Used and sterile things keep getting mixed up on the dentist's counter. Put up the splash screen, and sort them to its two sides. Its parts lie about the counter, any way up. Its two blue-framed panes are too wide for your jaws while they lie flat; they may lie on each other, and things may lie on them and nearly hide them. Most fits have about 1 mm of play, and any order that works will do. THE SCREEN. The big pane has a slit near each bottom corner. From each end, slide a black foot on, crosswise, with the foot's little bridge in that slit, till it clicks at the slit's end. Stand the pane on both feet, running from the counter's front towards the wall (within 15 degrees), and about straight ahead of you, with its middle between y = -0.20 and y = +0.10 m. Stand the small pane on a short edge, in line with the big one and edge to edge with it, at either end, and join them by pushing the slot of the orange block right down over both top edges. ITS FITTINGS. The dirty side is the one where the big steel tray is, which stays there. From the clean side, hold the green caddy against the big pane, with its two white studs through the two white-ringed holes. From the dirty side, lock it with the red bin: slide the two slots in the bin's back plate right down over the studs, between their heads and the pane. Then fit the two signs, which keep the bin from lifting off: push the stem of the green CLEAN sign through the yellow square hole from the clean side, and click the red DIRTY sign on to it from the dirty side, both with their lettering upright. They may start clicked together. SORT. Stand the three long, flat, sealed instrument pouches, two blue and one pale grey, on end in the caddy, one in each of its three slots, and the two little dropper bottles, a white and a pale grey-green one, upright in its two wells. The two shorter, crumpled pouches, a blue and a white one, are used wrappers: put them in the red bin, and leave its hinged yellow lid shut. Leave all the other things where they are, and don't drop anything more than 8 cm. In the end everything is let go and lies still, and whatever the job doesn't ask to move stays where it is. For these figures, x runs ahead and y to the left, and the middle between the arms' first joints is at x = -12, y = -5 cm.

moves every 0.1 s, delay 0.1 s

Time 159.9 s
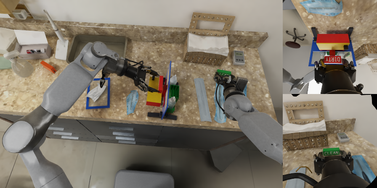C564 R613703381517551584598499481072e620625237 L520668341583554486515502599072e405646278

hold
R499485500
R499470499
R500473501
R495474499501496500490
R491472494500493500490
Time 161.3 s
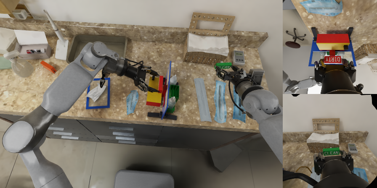C564 R598676375491551586599499512072e624621221 L520668341583554486515502599072e405646278

R485487490501489501490 Le502494499
R477489485501484500490
R474492483500482501490 L501500500
R474496484500482501490
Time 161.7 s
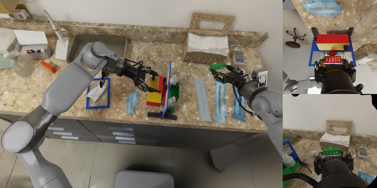C564 R587671369471551581594499534072e626623217 L520668342583554486515503599072e405645277

R476498484501482500490
R475498485501482501490
R475498485501482501490 L501500500500501500490
R475498485501482501490
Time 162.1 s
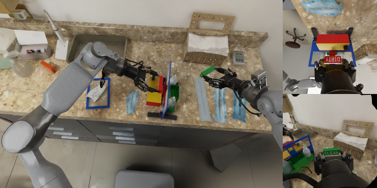C564 R573671361449550570581500559072e627624217 L520668341583554486515502599072e405645277

R474499485501482500490
R474499486500482500490
R474498486500482500490
R475498486501482500490
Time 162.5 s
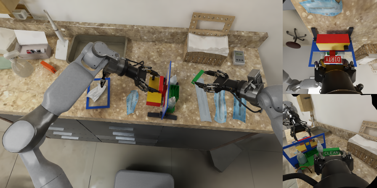C564 R562671354433550555564500577072e626624221 L520669341583554486515502599072e405645277

R474499486501482500490
R473500486501482500490 Le502494499
R485499493500490500490 Le502494499
R488499495500492500490
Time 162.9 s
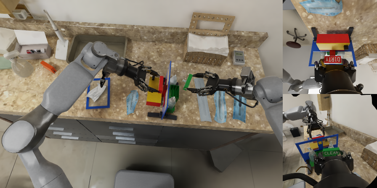C564 R549671346420549534539499592072e622623230 L520668341583553485516502599072e406644277

R485498492501489501490
R483500492501489500490
R493500497500494500490
R494498498500495500490
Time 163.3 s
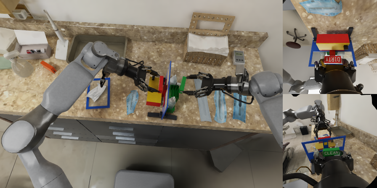C564 R543671342416549522525500597072e619623235 L520668341583554486516502599072e406643277

R493498497501495500490
R491499497501495500490e498504508
R494499497500495500490e499505507
R495499498500496500490
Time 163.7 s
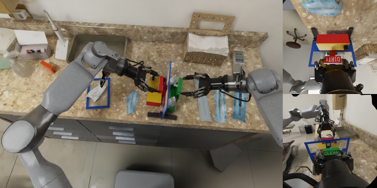C564 R539671341414549516518499598072e618623238 L520669341583554486516502599072e406643277

R495498499501497500490
R494499498501496500490
R496499499500496500490
R498499501
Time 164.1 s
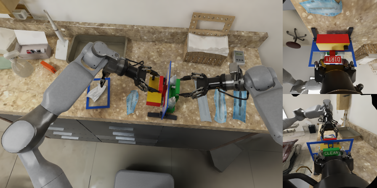C564 R537671339413549510511499599072e617624241 L520669341583554486516502599072e406643277

R500498502
R501499501
R501499501
R501499501
R501499501
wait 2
R498499502501497505490 L504501500
R496498502501494509490 L507502500
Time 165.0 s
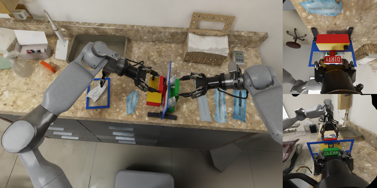C564 R536670339412547508509499600072e616625243 L520668342583554486515502599072e406643277

R497502503500494509490 L508503499500500501490
R497500504500494508490 L507504498
R497500503500495505490 L506503498
R499501503 L506503498
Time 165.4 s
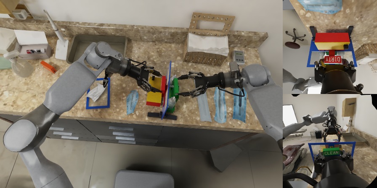C564 R534670339407536501500499600072e616630248 L523669342583554486515502599072e407643278

Re503507502 L507503498
Re504506500 L506503498
L503502498
L501501499
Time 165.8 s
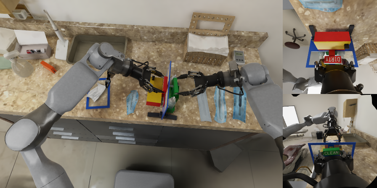C564 R534670340406535500499498600072e616633250 L525670342583555486515502599072e408643278

hold
hold
hold
hold
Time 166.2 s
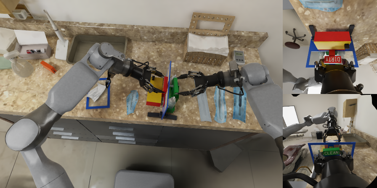C564 R534669340407535500499498600072e616633250 L525670341583554486515502599072e408643279

hold
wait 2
R497500500 L501500499
R493501500
R494502499
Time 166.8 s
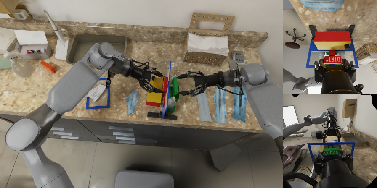C564 R534670340407535500500498600072e616633250 L525670341583554486515502599072e408643279

R496502499
R497503501
R497503501
R496500500
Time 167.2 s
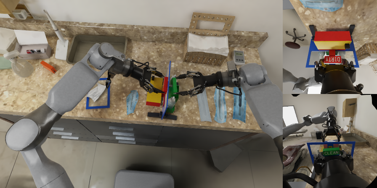C564 R533671340407536500500499600072e616633251 L526670341583554486515502599072e408643279

R494498499
R494498499e502504500 L500499498
R494498498e503505500 L500498497
R495498498 L501497496
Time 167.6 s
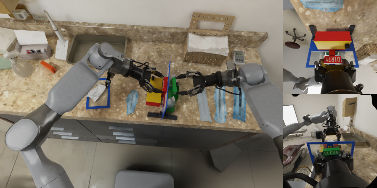C564 R533671341407536500500499600072e616634251 L525670341583554486515502599072e408643278

R495498498 L501496495
R494497498500501498490 L502496496
R494497498500503496490 L502497497
R493496496500507492490 L502498499
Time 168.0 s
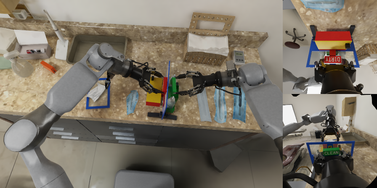C564 R533671341408538502502499600072e617633249 L525670341583555487514503599072e407643278

R492496495499510488490 L502499500
R491495493500505492490 L502499500
R492496493 L502500500
R493498494 L503500499
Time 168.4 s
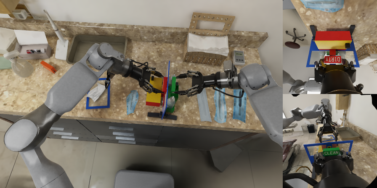C564 R532670341414549512513498599072e618627243 L525670341583555486515503599072e408643278

R493498494 L502500499
R492498495 L502499499
R492498495 L502499499
R493498494 L502500499
R493498494 L502500499
R495498494500495504490 L503501500
R498498494500493507490 L503502502
R500499497500493507490 L502502501
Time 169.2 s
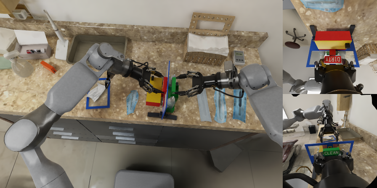C564 R532670341413548511511498599072e618628243 L525670341583555486515502599072e408643278

R502499498500493507490
R504500500501494506490
R505500500501495506490
R502500501500497504490
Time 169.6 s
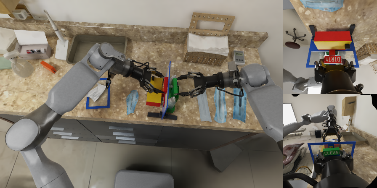C564 R534670339407537501501498600072e618633248 L526670341583554486515502599072e408643279

hold
R498499500
R498498499
R498499499
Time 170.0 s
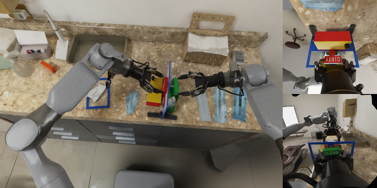C564 R534670340406535500499499600072e618635250 L526670341583554486515502599072e408643279

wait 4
R496500500
R492499500500499499490 L499500501
R493501501
R497502502
R498503503
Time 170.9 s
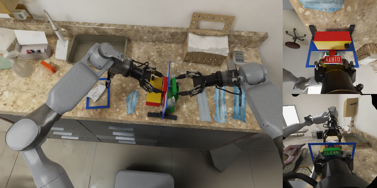C564 R532670340407536499498498600072e616634251 L525670341583554486515502599072e408643279

R498504503
R497502501
R498500500
L500498498
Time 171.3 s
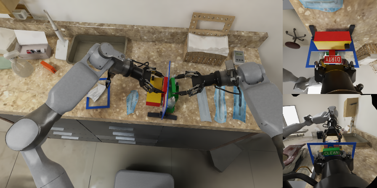C564 R532670340407536499498498600072e616635252 L525670341583554486515502599072e408643279

R498500500e504505499 L500496496
Re504505499 L500495495
L500494493
R499500500500503498490 L501495495
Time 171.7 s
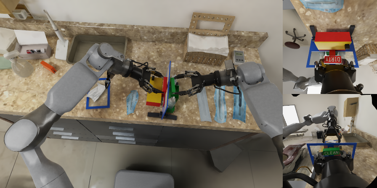C564 R531670340407536499498498600072e617635251 L525670341583555487515502599072e408643278

R498499499500505495490 L501496497
R498498498500508491490 L502498499
R497498498499510488490 L502500501
R498498497500506492490
